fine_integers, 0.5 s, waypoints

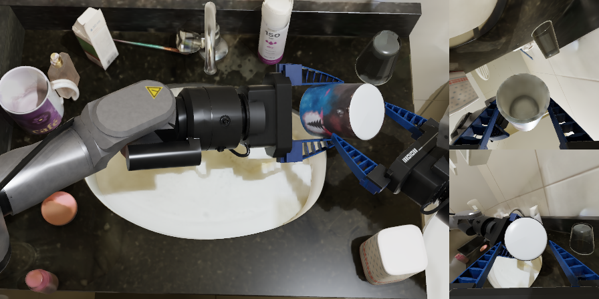R 437 -188 160, 66 73 -18, 65 -67 -36, 100. L 464 -156 140, 17 -95 -27, 90 5 43, 79. Camera 129 -3 984, 31 1 -95, 2 -100 0
43733,-18783,16026,-19216,-4515,-13596,10034,46390,-15572,13996,15104,11411,-6441,7922

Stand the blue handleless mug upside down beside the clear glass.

45883,-16509,15208,-19277,-4686,-13430,10069,46389,-15571,13992,15115,11408,-6429,6036
